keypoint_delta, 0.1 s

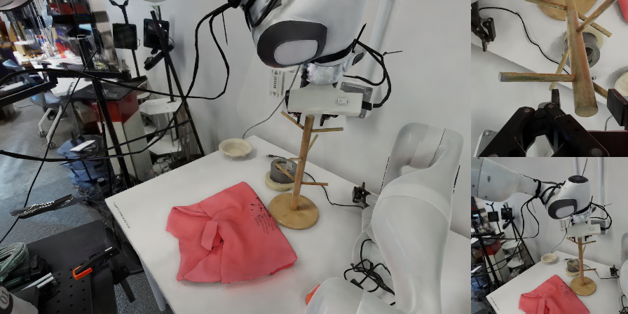R 197 262 595, 13 87 48, -97 1 24, 54. Camera 598, 0 53 84, 100 0 0

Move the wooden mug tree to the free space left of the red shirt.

R500500500495501501504501499
